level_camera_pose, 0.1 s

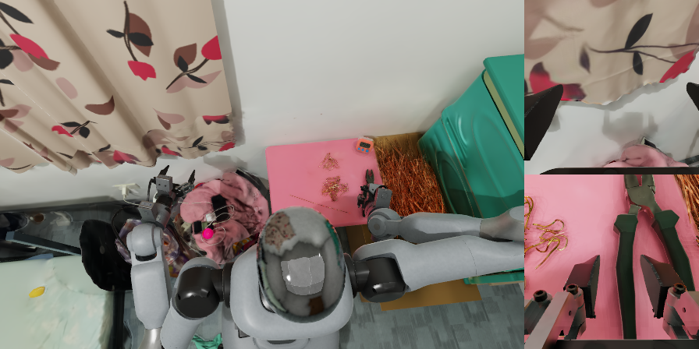R 391 1127 372, 13 81 57, 98 -3 -18, 36. L -305 965 427, 20 29 94, 98 -4 -20, 98. Camera 1177, -2 92 38, 100 2 0
R598782343513581557598497482036 L424741357520529594598496480098

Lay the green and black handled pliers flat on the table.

R599782341516580558596500474036
